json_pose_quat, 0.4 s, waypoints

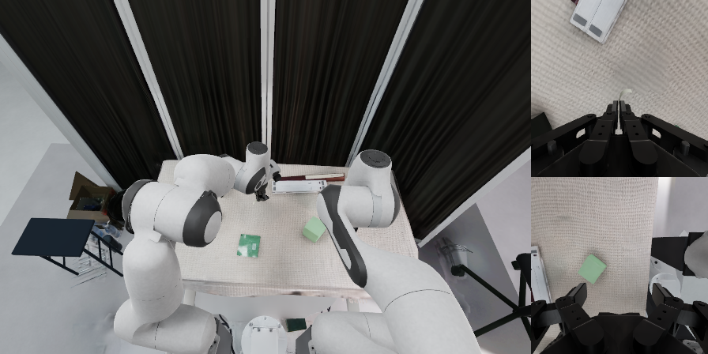R 328 -242 310, -2 -1 -100, -100 -2 2, 85. L 534 49 93, 0 0 -100, -81 -58 0, 3. Camera -83 -2 1145, 57 2 -82, 5 -100 1
{"right": {"position": [0.328, -0.242, 0.310], "rotation": [0.008, 0.714, -0.700, -0.004], "gripper": 0.085}, "left": {"position": [0.534, 0.049, 0.093], "rotation": [0.001, 0.890, -0.456, -0.002], "gripper": 0.003}}

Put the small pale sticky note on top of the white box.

{"left": {"position": [0.492, 0.190, 0.104], "rotation": [0.000, 0.889, -0.457, -0.001], "gripper": 0.000}}
